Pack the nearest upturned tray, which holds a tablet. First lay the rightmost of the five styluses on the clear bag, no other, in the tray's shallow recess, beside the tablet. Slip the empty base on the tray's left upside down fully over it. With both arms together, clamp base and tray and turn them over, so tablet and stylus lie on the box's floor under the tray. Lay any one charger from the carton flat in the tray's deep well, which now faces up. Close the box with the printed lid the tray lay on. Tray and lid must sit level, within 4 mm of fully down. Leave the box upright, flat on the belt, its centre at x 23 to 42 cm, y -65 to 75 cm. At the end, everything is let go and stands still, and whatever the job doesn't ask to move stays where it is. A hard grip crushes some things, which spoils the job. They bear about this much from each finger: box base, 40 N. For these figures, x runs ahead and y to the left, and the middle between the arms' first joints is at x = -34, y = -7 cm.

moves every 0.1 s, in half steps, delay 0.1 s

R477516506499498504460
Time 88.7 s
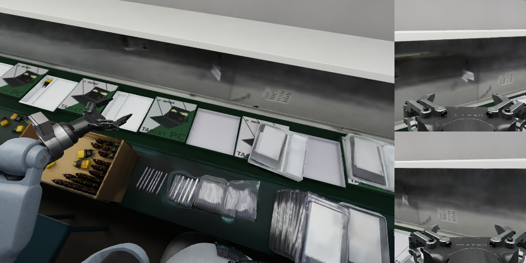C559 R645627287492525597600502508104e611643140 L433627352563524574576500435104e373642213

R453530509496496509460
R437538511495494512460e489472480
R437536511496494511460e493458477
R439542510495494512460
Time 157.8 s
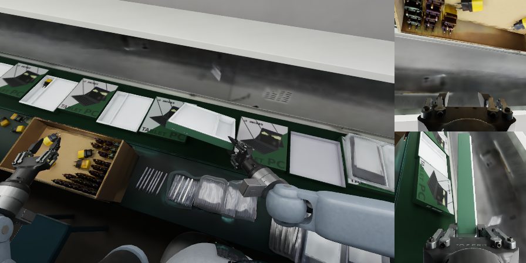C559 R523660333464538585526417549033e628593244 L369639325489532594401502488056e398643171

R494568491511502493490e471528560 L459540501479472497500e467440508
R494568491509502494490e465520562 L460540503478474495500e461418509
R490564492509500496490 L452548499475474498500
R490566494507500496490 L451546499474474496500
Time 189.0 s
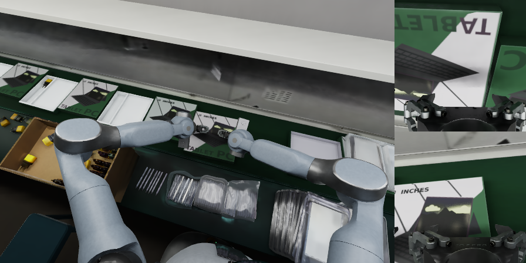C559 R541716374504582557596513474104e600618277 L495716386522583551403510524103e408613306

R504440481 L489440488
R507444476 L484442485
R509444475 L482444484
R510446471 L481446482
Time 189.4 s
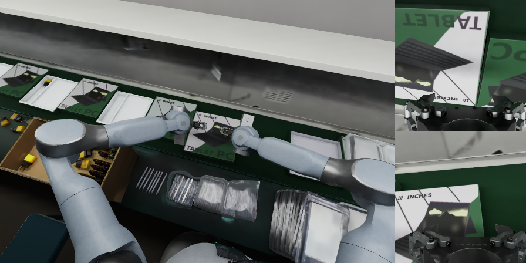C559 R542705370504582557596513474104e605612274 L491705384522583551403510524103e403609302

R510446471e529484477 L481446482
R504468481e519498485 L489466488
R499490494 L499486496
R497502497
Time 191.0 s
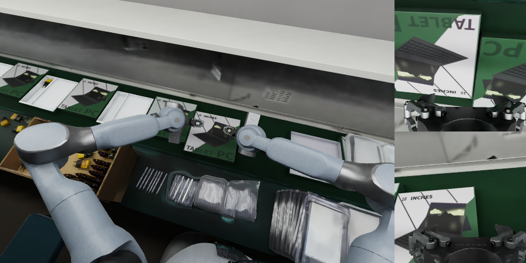C559 R544698366504582557596514474104e609610271 L489698381522583552404511524103e398606298

done
